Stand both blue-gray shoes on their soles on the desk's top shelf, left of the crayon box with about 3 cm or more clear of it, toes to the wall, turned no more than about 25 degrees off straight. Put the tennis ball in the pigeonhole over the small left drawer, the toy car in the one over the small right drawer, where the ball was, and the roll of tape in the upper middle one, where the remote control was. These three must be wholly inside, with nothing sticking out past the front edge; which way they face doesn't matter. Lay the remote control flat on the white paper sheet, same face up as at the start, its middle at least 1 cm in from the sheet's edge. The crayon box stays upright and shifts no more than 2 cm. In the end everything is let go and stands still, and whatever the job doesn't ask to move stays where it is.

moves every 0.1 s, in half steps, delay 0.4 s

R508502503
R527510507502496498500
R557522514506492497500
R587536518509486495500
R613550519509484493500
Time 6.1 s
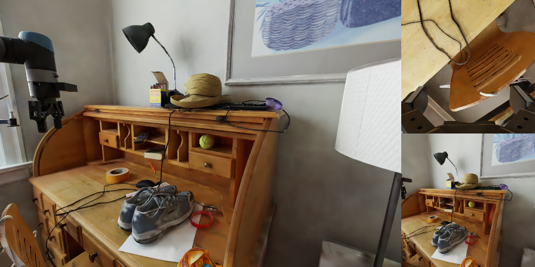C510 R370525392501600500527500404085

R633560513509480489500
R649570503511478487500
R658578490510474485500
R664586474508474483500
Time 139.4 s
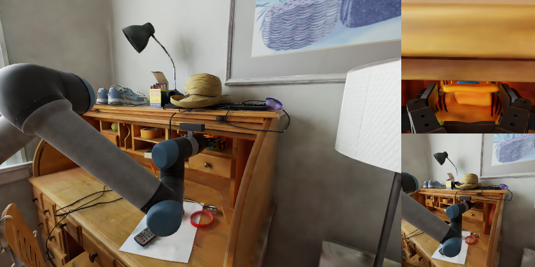C510 R514536424551502586586499449063

R503502506
R503504506
R503502506
R503502506
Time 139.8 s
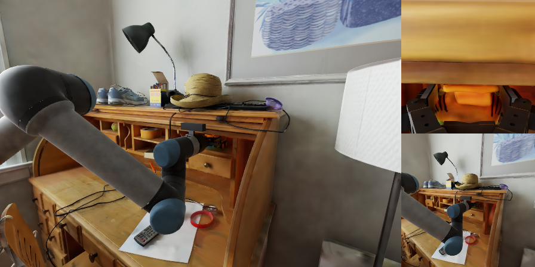C510 R515536426551502586586499449063

R503502506
R504504504
R505502507
R505502507
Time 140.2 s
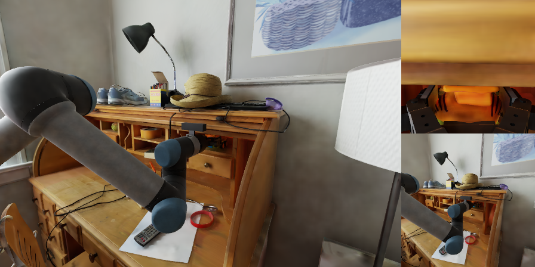C510 R516536427551502586586499449063

R503502506
R504504504
R504502504
R502502502
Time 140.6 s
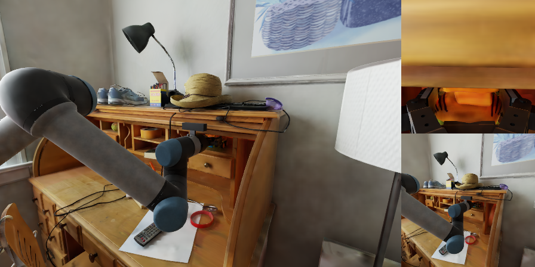C510 R516536428551502586586499449063

hold
hold
hold
hold
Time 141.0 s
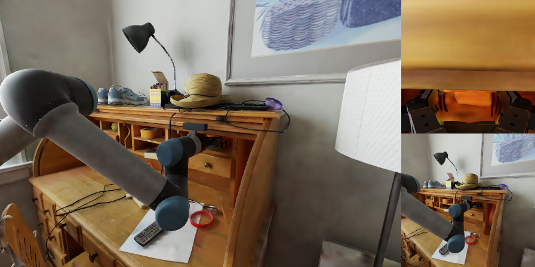C510 R517536428551502586586499449063

R500500502500498500517
R500500502500498500517
R500500500500500500517
R500500498500500500511
R500496500
R500490502
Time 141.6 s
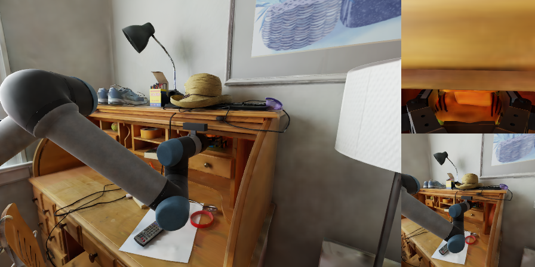C510 R517536429550502586586499450066

R500494500
R500494500
R500492500
R500494498
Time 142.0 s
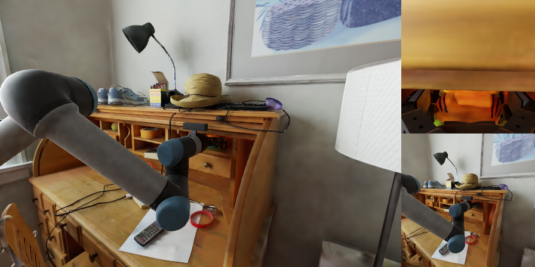C510 R517536429550502587587499450080

R500494500
R500494500
R500494500
R500496498
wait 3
R492498481
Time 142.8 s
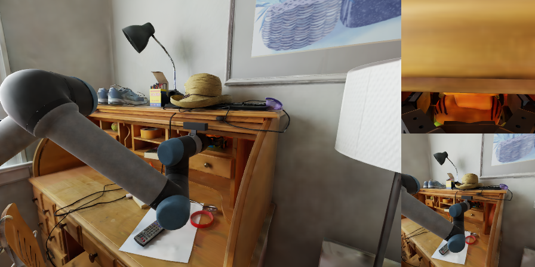C510 R517536429550502587587499450080

R471496436
R442492387
R419490360
R412490371
R431494412
R466496460
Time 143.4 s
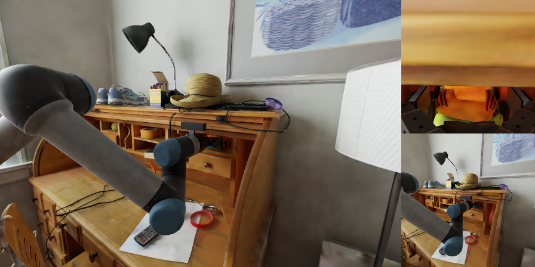C510 R514535422550502587587499450080

R491500489
hold
hold
hold
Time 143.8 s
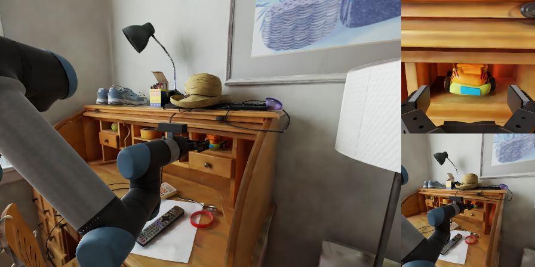C510 R500534402550502587587499450080

hold
hold
hold
hold
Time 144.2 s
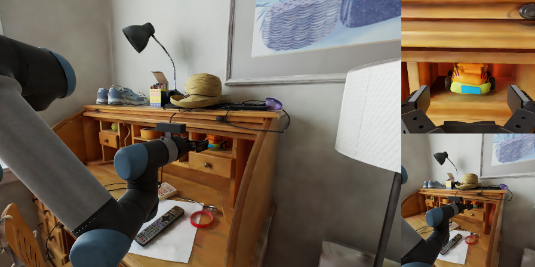C510 R500533401550502587587499450080

hold
hold
hold
hold
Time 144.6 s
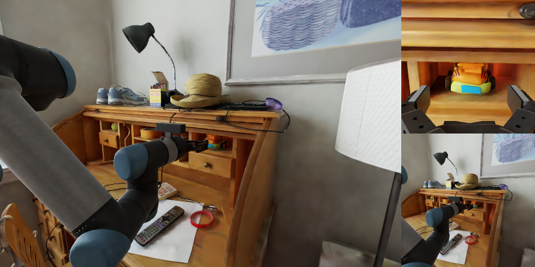C510 R500534401550502587587499450080

hold
hold
hold
hold
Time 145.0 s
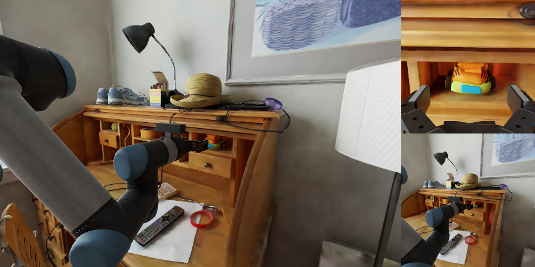C510 R500534401550502587587499450080

done
